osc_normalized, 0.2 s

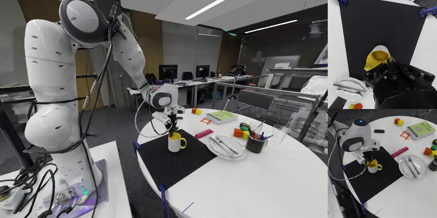R 496 44 101, -1 0 -100, -15 99 0, 4. Camera 171 -494 538, 43 82 -37, 88 -47 -3

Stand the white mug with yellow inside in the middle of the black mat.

[0.000, -0.003, -0.030, 0.000, 0.000, 0.000, 1.00]
